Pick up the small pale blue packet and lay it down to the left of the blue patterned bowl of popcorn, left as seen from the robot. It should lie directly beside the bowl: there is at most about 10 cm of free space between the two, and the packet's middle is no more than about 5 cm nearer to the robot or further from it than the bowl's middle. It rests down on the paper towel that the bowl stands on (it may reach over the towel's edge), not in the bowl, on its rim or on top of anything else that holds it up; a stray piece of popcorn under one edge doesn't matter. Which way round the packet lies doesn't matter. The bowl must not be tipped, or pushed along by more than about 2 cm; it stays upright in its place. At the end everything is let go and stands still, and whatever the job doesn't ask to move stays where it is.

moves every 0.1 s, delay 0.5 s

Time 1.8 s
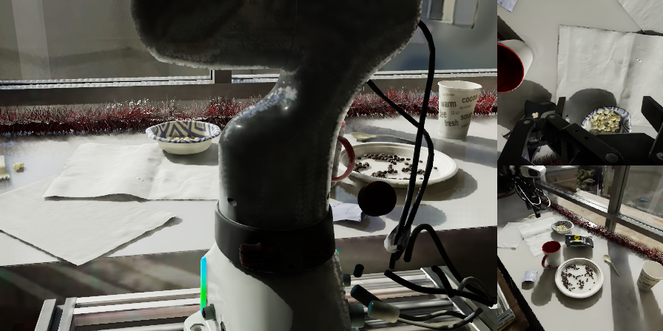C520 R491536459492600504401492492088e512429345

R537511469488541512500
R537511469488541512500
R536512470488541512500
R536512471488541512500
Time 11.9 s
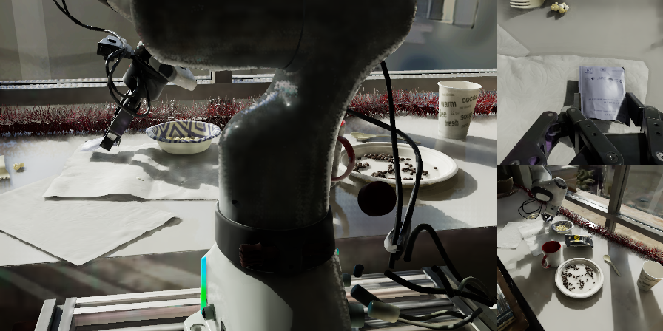C520 R431580494444582490486503599056e490443421

R500496499
R500496498
R501497497
R501497497
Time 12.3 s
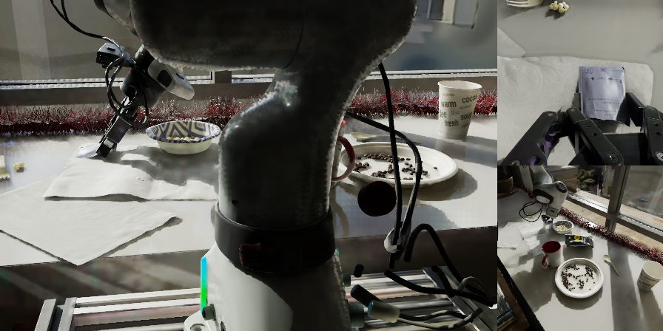C520 R429583494443581489484502599056e489445423

R501497497
R501497498
R502497498
R502497499
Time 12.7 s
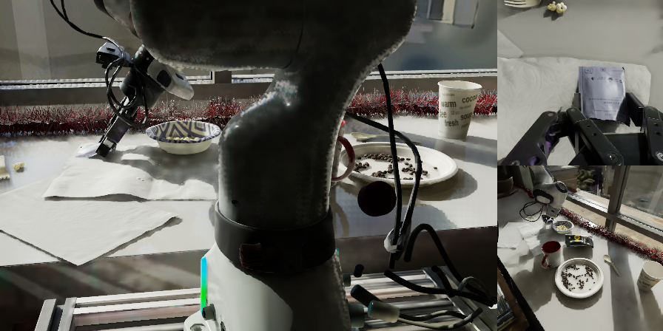C520 R429583495442581489484502599056e489445423

R502498499
R502499498
R502500498
R502500497
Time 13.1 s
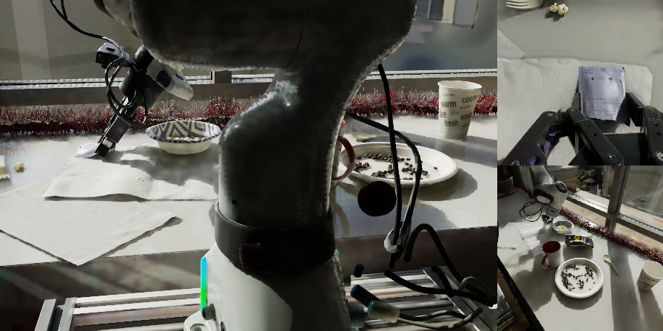C520 R429583495442581489484502599056e489445423

R501500497
R501500498
hold
hold
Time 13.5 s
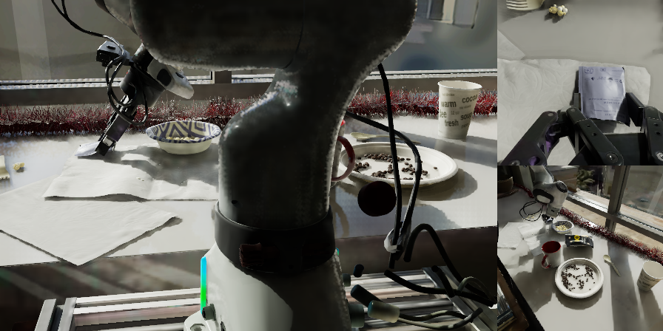C520 R429582495442581489484502599056e489445423

hold
hold
R500500500500500499532
R501500500500500499532
R501499500500500499532
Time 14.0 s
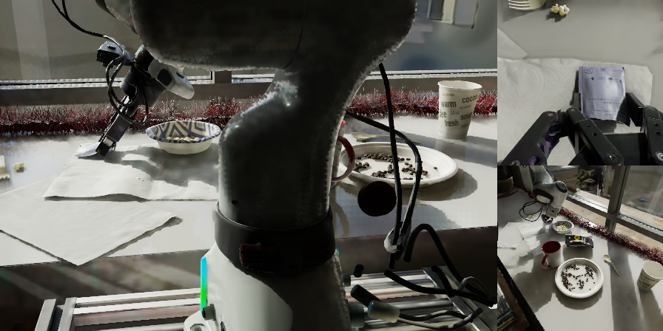C520 R429582494442581489484502599056e489445423

R501499500500500499525
R501492500500500499516
R501485500499500499507
R501471500
R502460499
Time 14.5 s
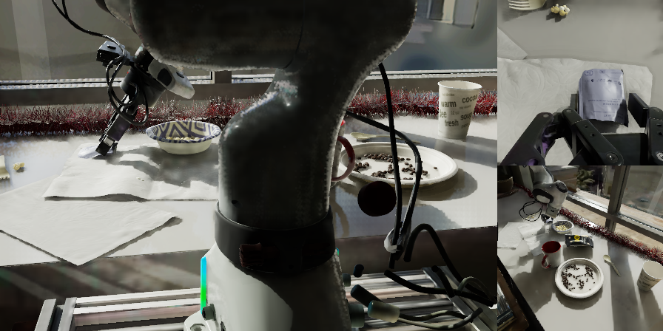C520 R429582494442581489484502599067e489445423

R504450498
R504445497
R505450496
R505458495
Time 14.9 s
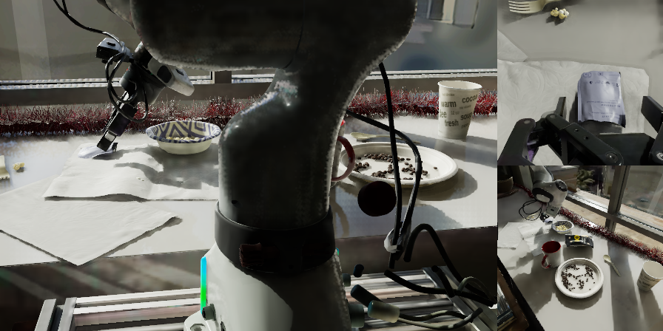C520 R429580495441580489484502599088e490443421

R505475495
R504490496499500497500
R504500497499500497500
R503505497499500497500
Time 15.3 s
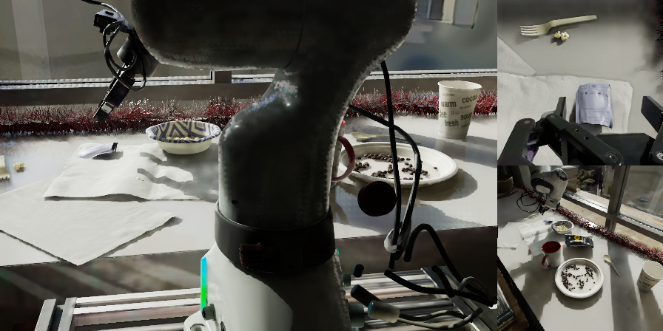C520 R428565496441580489484502599088e492438415

R503505499499500497500
R502504500
R501503501
R500502501
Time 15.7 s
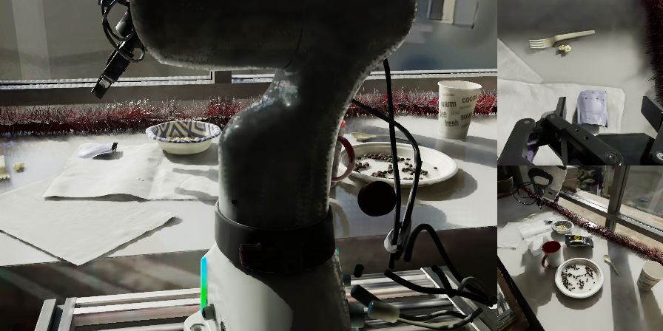C520 R429556495440579489484501599088e494434409

R499501502
R499501502
R499500503
R499500503
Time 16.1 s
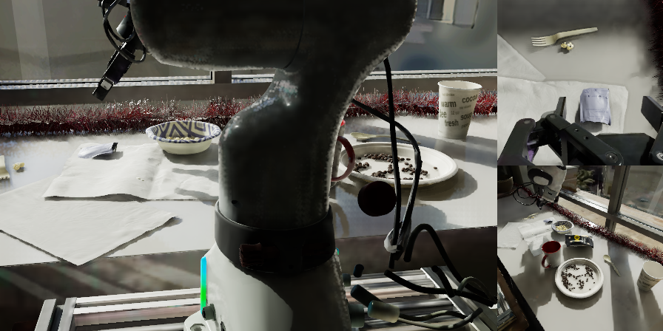C520 R430557494441580489484502599088e494434408

R500500503
R499500503
R499500503
R499500503
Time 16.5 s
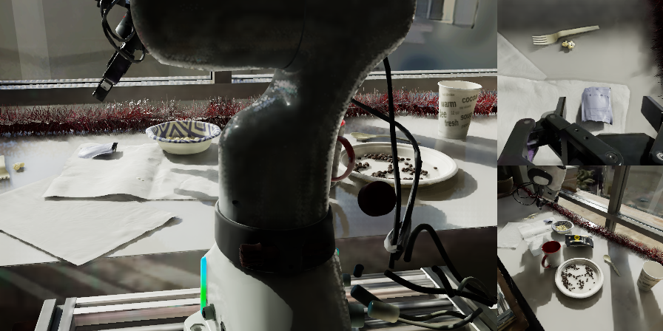C520 R430557494442581488484503599088e494434408

R499501502
R500501502
R500502501
R500502501
R500502501
R500502501
hold
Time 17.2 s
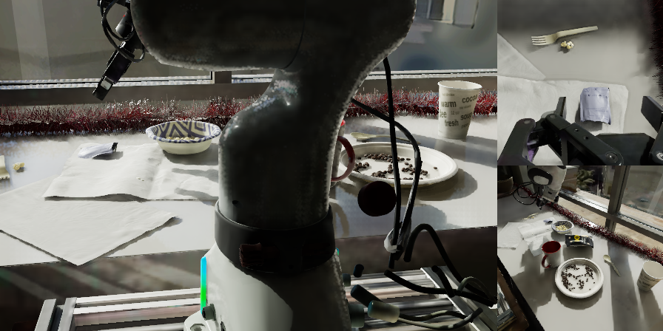C520 R430557494442581489484503599088e494434408

hold
hold
hold
hold
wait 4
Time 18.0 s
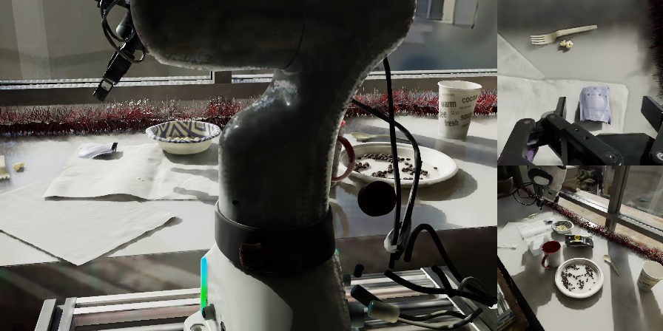C520 R430557494442581489484503599088e494434409

hold
hold
hold
hold
